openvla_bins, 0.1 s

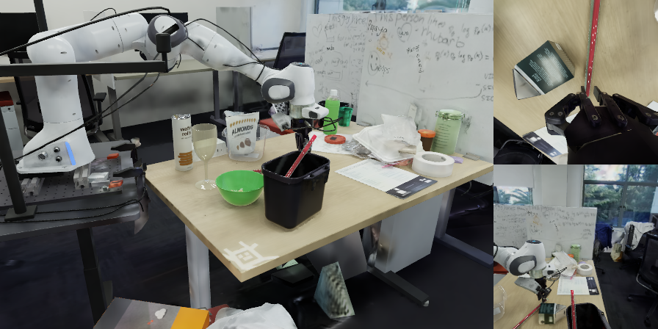R 207 -16 1379, 7 92 39, -13 -38 92, 28. Camera 561, 0 -92 -39

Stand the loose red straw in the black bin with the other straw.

128 131 129 127 128 128 74
